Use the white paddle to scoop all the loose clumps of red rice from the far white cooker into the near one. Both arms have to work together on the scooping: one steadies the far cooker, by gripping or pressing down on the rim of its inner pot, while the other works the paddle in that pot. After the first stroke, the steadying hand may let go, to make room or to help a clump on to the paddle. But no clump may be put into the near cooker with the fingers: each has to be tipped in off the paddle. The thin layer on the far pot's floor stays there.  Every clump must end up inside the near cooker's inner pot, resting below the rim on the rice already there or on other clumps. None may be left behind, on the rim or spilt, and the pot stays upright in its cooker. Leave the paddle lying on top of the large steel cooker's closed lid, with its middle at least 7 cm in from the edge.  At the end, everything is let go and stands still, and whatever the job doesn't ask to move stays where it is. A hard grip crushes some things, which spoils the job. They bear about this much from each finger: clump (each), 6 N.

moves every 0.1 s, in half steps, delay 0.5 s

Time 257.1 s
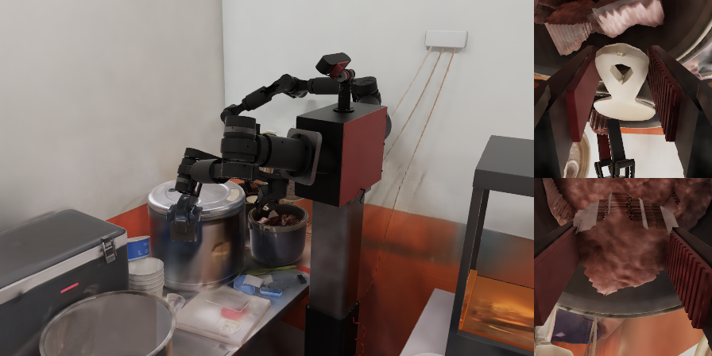C521 R480715778529596502511495599051e523587763 L494713714482570569407511465031e436629625

R491488486500504500500
R491484484
R488482479500504500500 Le497510493
R488482479500506500500 Le497510493
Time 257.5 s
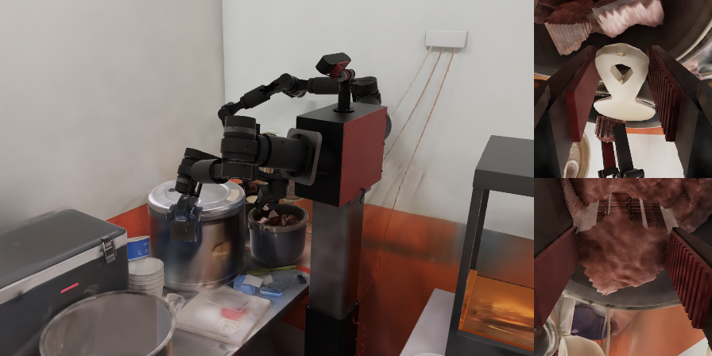C521 R478711774529596501515495599051e522586761 L494713714482570569407511465031e436629625

R486482479500506500500
R486482479500506502500
R488482477
R493488486
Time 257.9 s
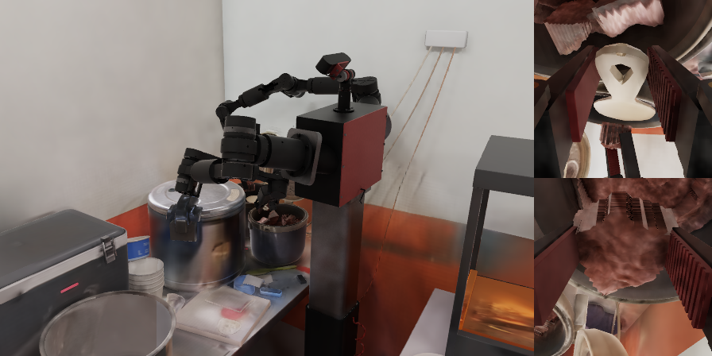C521 R476708771529596500518495598051e521586759 L494713714482570570407511465031e436629625

R496496497 L496500511
L491500523
L488500526502500498490
L486498526
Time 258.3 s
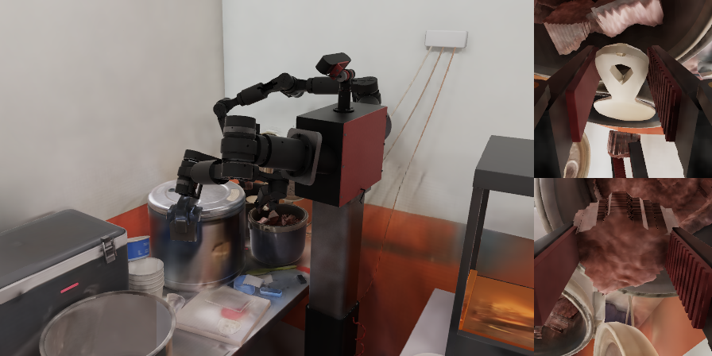C521 R473704766528596499522495597051e520585756 L494713714482570569407511465031e435630624

L486500526
L486500528
L490500520
R500502498 L490500520
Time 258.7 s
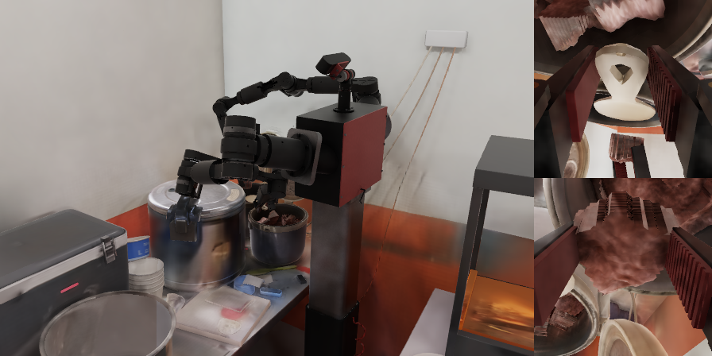C521 R473703765528596499522495597051e520584756 L493713717483570570407512465031e435630624

R503502496 L489500524
R503500496 L488500526
R503500496 L488498526
R503502496 L486498526
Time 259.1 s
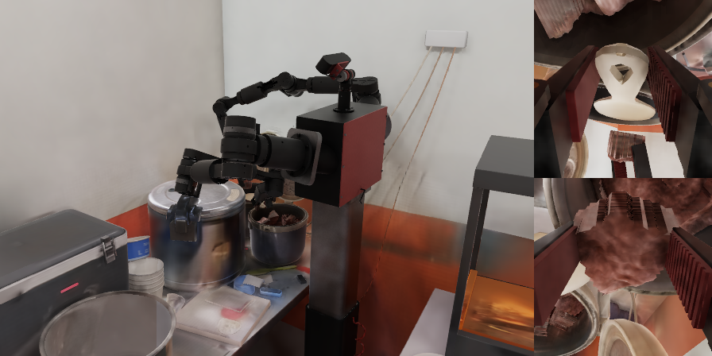C521 R473703765528596499522495597051e520584756 L490713722483569570407512465031e435629624

R503502496 L489500522
R501502496 L490500520
L492498519
L492496517
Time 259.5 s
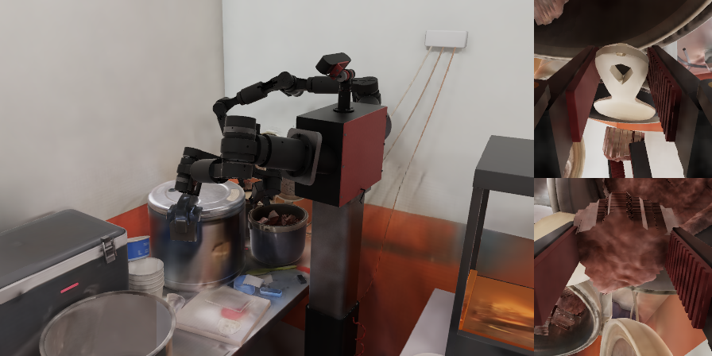C521 R473704764529596498522495597051e520584756 L487713727483569570407512465031e435628625

L493496515
L493498513
L495498513
L496496511
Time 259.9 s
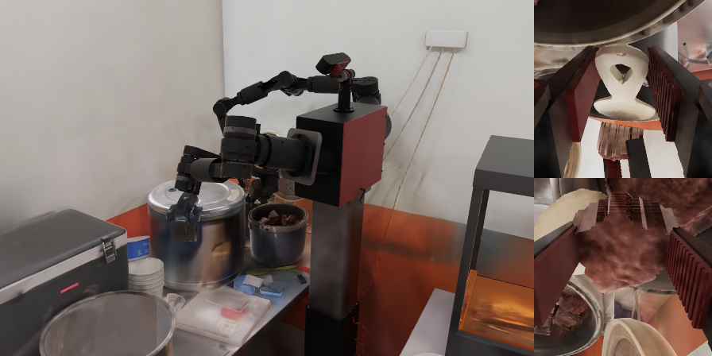C521 R473704763528596498522495597051e520583756 L485713732482569570407512465031e435627625

L496496509
L496498509
L496498509
L496498507
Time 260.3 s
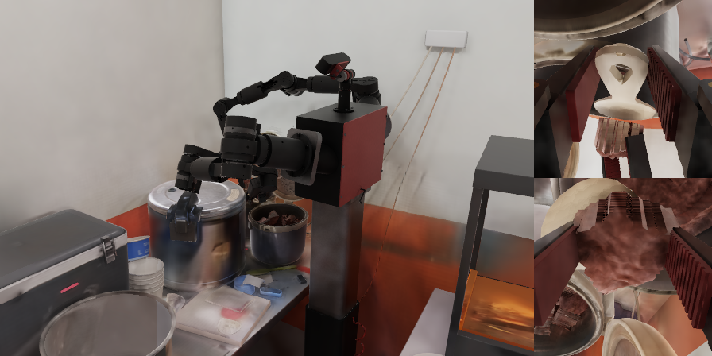C521 R473704763528596498522495597051e520583756 L483712735482569570407512465031e435626626

L497498505502502500490e497506495
L497500505
L497500505
L499498506
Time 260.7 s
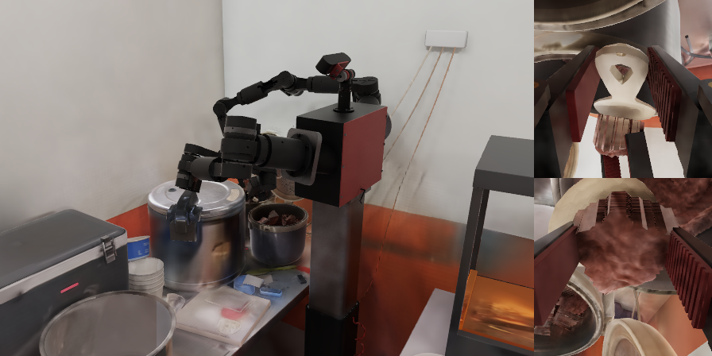C521 R473704763528596498522495597051e520583756 L482712737482569570407512465031e435625626

L499498504
L497500504
L497500504
L499500504
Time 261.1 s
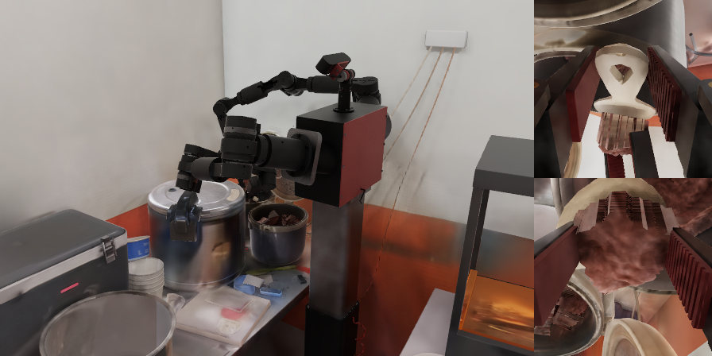C521 R473704763528596498522495597051e520583756 L483712738483568571407513466031e435626626

L499500506
L497498505
L497498504
L499498504
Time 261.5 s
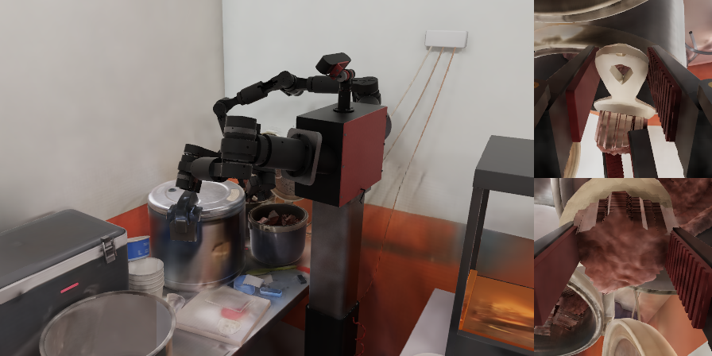C521 R473704763528596498522495597051e520583756 L482712739483568571407512466031e435626626

L499500504
hold
hold
hold
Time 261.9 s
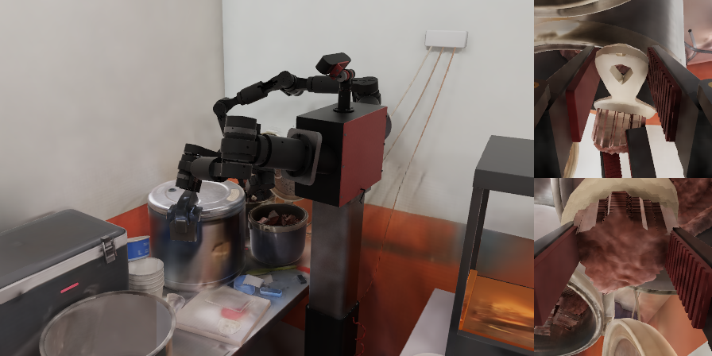C521 R473704763528596498522495597051e520583756 L481711740483568571407512466031e435625626

hold
R502498500500502500516
R500496500500502500516
R500484500500500500513
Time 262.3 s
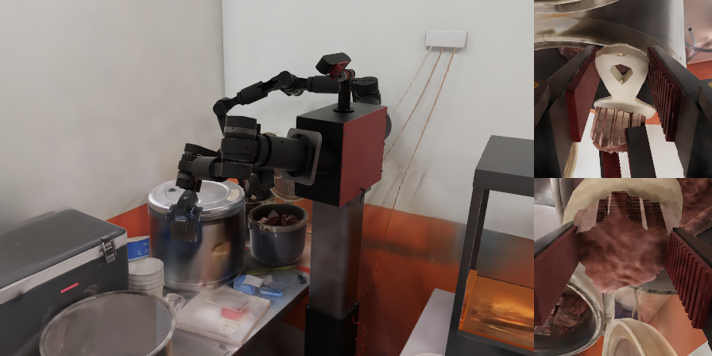C521 R473704763528596498522495597051e520583756 L481711740483568571407512465031e436625626

R500474500
R500476502
R500476500
R500472500
R500470500
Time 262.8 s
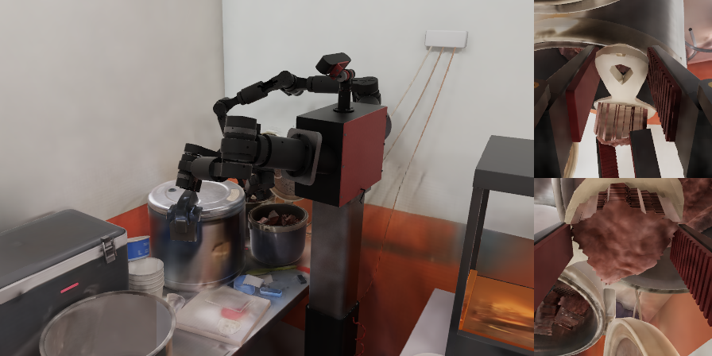C521 R473703763528596498523495597064e520582756 L481711740483568571407512466031e436625626

R500480500
R500492500 L506498491
L512496480498500500490
L516498475
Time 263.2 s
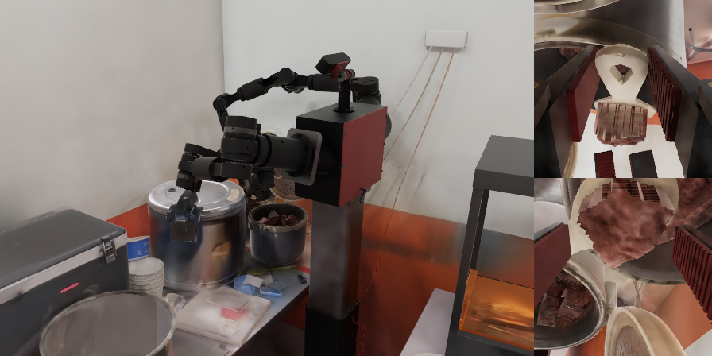C521 R473698763528596498523496597065e521579756 L481711740483568571407512466031e436625626

L516496475496500497490
L516498475
L515496477
L510498484498502500490
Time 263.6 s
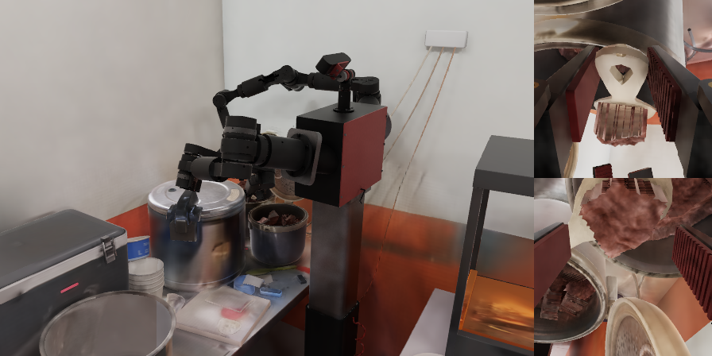C521 R473695763528596497523496597065e522577756 L481711739483569571407512466031e436625626

L512498482
L513496478498500500490
L516496475
L518496475496500499490
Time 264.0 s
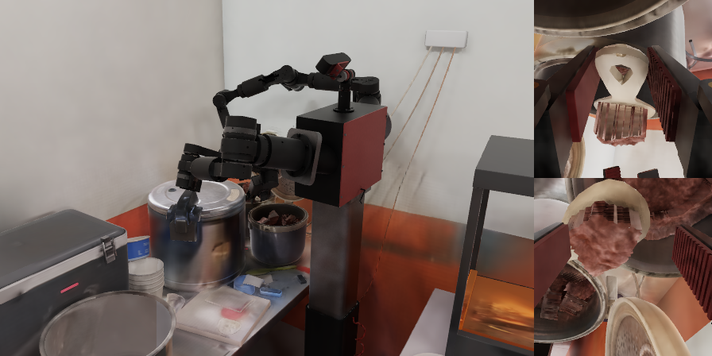C521 R473695763528596497523496597065e522577756 L486711734484570569407513466031e435625626

L518498475
R500500502 L515496477498502498490
L512498484
L510498482498500500490
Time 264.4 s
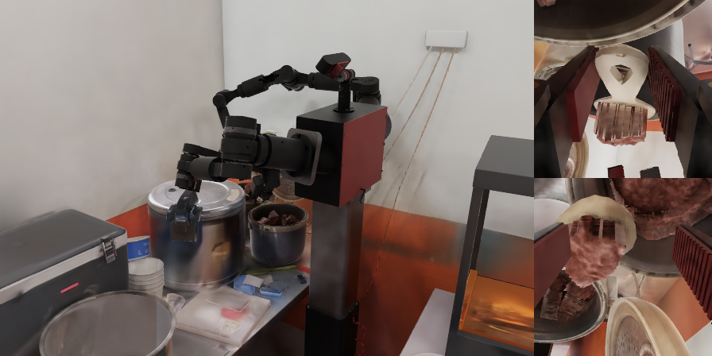C521 R473695763528596497523496597065e522577756 L488710730484571569407512466031e435625626

R500500502500502500500 L513496478
L517496477496500499490
R499500504 L516498475
R501500504500502500500 L515496477498502498490
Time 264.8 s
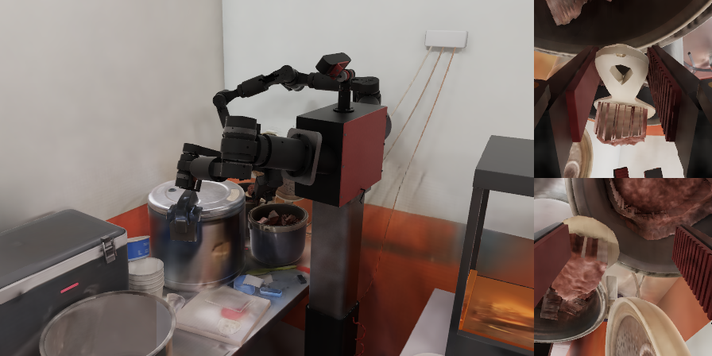C521 R473695763528596497523496597065e522577756 L492709725486573567406513467031e435625626

R501500504502504500500 L516496475
L510498482498500500490
R500502502500502502500 L512498482496500499490
R499500504 L515498479494502499490
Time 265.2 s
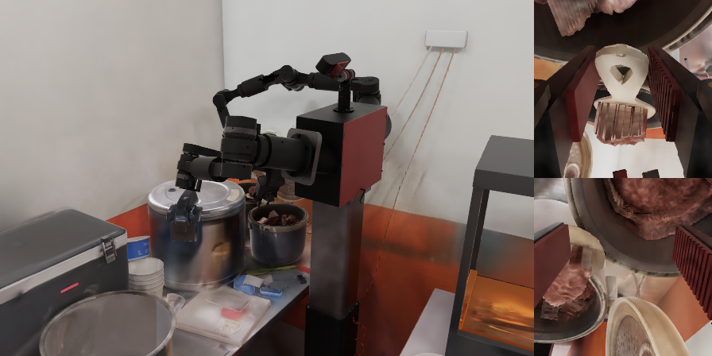C521 R473695763528596497523496597065e522577756 L493709720485574566407512466031e435625626

R501500504500504500500 L515498477
R499500504 L516498475496502497490e499510496
R499502504502502502500 L516500475495502497490e499512494
R501502504502504502500 L514500474494502499490
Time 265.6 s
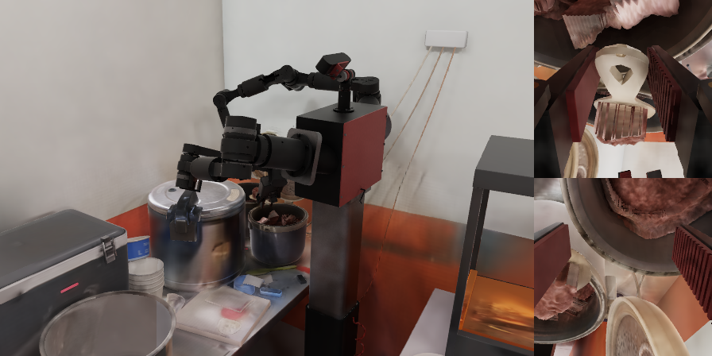C521 R473695764528596498525495597065e522577757 L496708716487575565407512467031e435625626

L510500482
R499500504 L512502482496502499490
R499500504500502502500 L513504478493502496490
R499500504 L514502474491502496490
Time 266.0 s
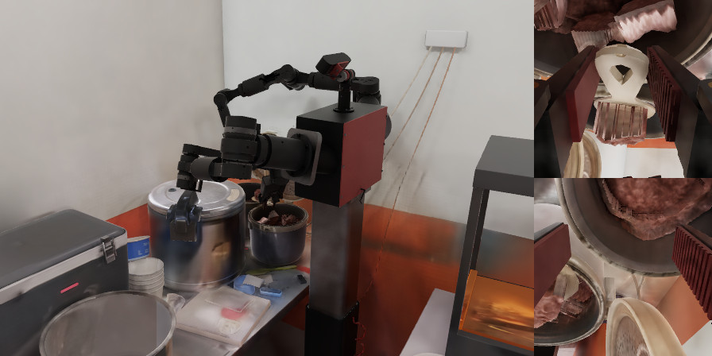C521 R473695765527596498527495596065e522577758 L499708711488577563406512468031e435625626

R501500504500504502500 L514502474492502498490
R499502504 L514502474492504498490e501512496
R499500504502504502500 L514502474492504498490e499514494
R502502502 L510502482495500497490
